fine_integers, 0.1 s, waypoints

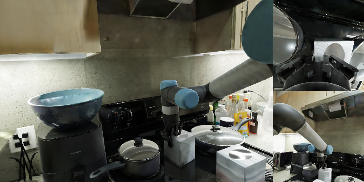R 667 -71 101, 0 -7 -100, 1 -100 7, 27. Camera 158 466 484, 82 -55 -17, -57 -82 -6
66682,-7099,10131,30690,132,35,2686

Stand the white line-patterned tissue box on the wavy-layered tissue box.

66633,-6741,10963,29455,199,107,2680
